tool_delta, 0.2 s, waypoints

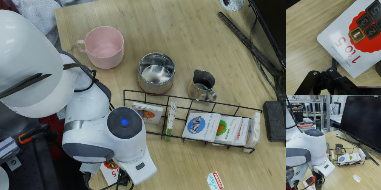R -38 948 249, -1 100 0, 24 0 97, 68. Camera 957, 0 89 46, 100 0 0

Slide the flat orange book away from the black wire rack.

R538504496500499502501
